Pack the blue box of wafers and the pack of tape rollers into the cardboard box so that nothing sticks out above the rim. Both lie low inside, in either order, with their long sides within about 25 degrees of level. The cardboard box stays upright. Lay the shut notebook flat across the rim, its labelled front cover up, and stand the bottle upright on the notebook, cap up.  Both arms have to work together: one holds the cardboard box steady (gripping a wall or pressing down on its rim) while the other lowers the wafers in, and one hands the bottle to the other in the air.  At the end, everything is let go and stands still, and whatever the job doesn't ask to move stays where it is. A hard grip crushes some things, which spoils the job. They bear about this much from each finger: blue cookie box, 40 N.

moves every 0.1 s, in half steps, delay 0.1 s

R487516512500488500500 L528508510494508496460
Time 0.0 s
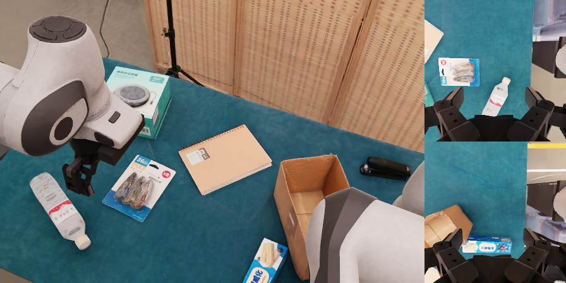C553 R566674313499600499459498409085e518589206 L452674364498600500457499410085e403589257

R475530523500474500500 L554516521488516492460
R471534525500472500500 L559518524487518490460
R464546529500468500500 L576526534483522490465
R463552532498466501500 L587534540478524487481
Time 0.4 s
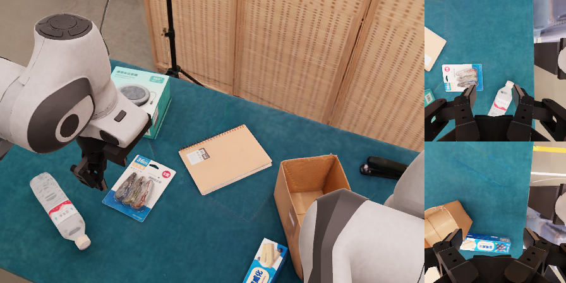C553 R564676315500600499467499406085e519589207 L456674365500600499451499413046e404588261

R460556535499464503500 L598538545475526486491
R468548528499472503500 L578534539478520489500
R468548528499472503500 L580534543479520491500
R467550531499468503500 L584534544478522489500
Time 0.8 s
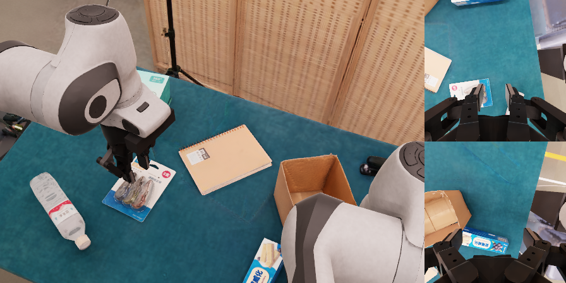C553 R560681319501600499481500402085e522587209 L467677369505599491441495419032e408583273

R461552533499464503500 L593532544477526486500
R466546527499472503500 L576528538480520489500
R464548528497472503500 L578532539481522490500
R463550530499470503500 L583532540478524489500
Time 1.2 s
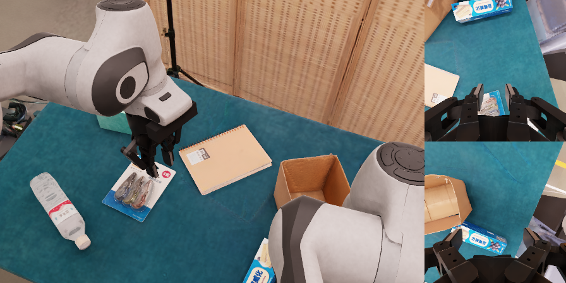C553 R556686322501600500495500400085e524585213 L478680374509598482433493426032e415581286

R460554534499464503500 L594532540476526488500
R466546527499472503500 L575528532479520491500
R464548528497472503500 L576530534477522492500
R464550528499470503500 L581532534477524490500
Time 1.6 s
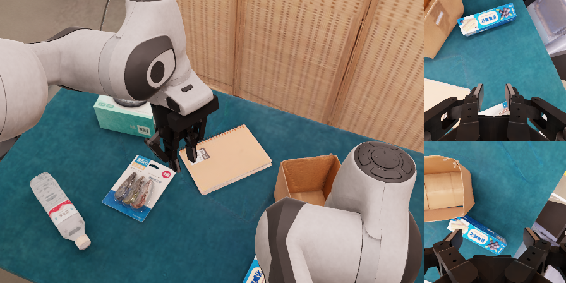C553 R552691326501600500509500400085e527584218 L489684378512596475425492435032e423581298

R461552531499464503500 L590530535475528486500
R466546527499472503500 L573526531478522489500
R464548528497472503500 L576530534478522489500
R464550528497470503500 L583530534477524490500
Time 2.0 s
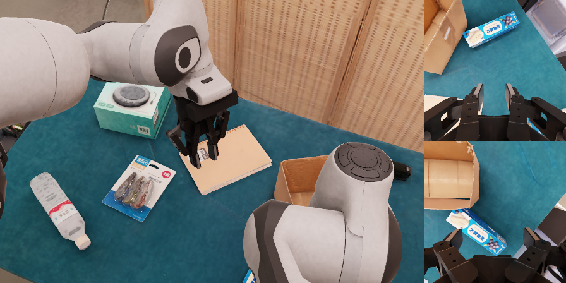C553 R548696330501600500523500403085e529582223 L499687383513593466417492445032e431584309

R460552534499464503500 L592530536476528488500
R466544529499472503500 L577526531479522491500
R465546531499472503500 L583530534478522489500
R463546532497470503500 L587532534478524487500
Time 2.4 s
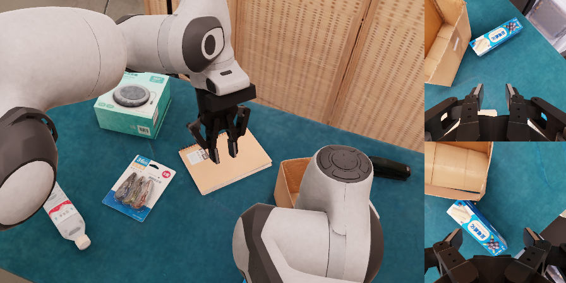C553 R544701333501600500536500407085e530581229 L509689387513590458411492455032e439589320

R459548538497466503500 L594532535475528486500
R466542533497472503500 L577526531478522489500
R464544534497472503500 L581530534478522489500
R465548536499470503500 L584530537478524487500
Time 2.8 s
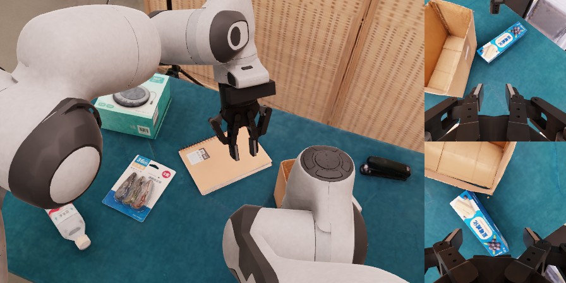C553 R540706336501600500549500413085e531581236 L520693390512586450406493466032e447597330

R461552537499466503500 L592528541474526484500
R465544531499472503500 L575524537480520487500
R465554531496468501500 L578528539477522486500
R464560534498462501500 L580530539477522486500
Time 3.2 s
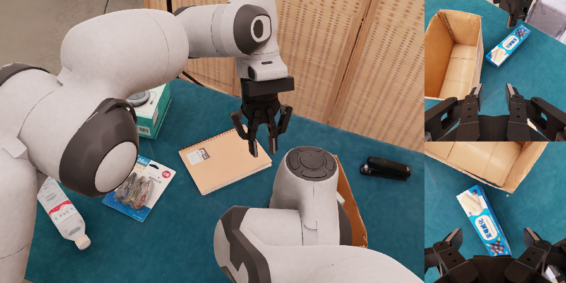C553 R536711340501600500561500420085e532581243 L530696394510581442403495477032e455609341

R470556532498464501500 L572524534480520487500
R473564528498462501500 L555520530485514489500
R477566524498464501500 L534516521488508492500
R480564521498464501500 L516508513491504495500
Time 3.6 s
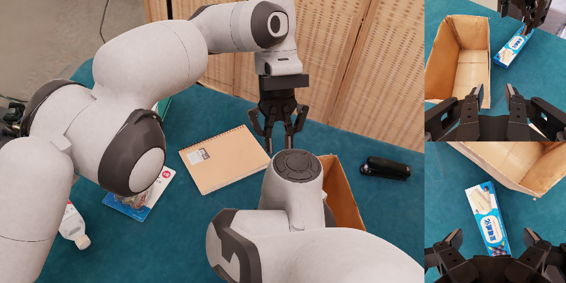C553 R532717343501600501573500432085e532582251 L539699398507577436401498486032e461624349

R485554517498472501500 L507500508493502494500
R488548513498476501500 L503496503494502496500
R490542513498480501500 L502496499494502496500
R491538510500480500500 L504500499494500496500
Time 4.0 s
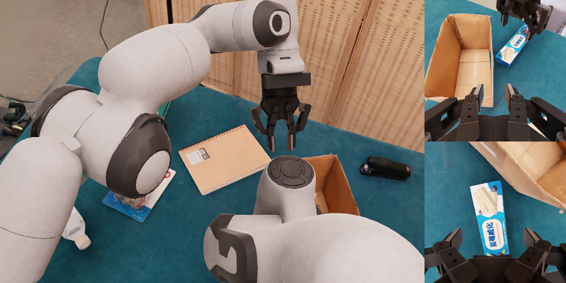C553 R531723344500600500581500442085e532583258 L540699399507576435401499487032e462628351

R491536510500482500500 L504506500
R490534508500484500500 L504508499
R492534507497484499500 L502506499
R492534507497484499500
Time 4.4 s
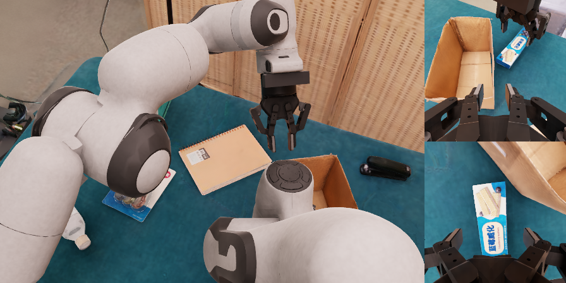C553 R531727345500600500585500447085e532584261 L540699399509574434401500487032e462630352

R494530507499486498500
R495524509500490500500 L499494498
R494520507500492500500 L499496498
R494516507499494498500
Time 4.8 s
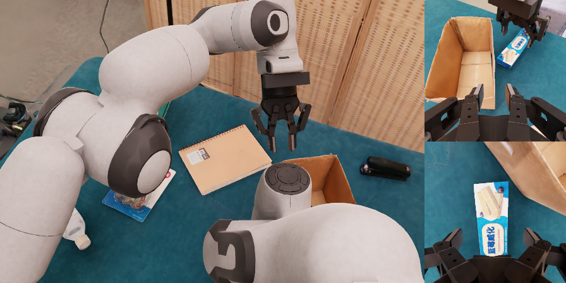C553 R530729345500600500587500451085e532584263 L541699399509574433401501487032e462630352

R494514507
R496514506
R496512506
R498510505
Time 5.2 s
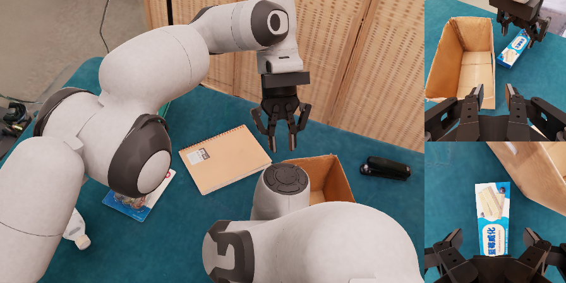C553 R530730345500600500588500452085e532585264 L541699399509574433401501487032e462630352

R499506503
hold
hold
R502496499
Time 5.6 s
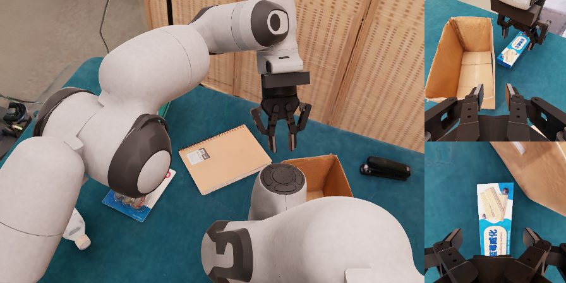C553 R529731346500600500588500453085e532585266 L541699399509574433401501487032e462630352

R502496499
R502496499
R502496499
R503496497
R501496497
R501496497
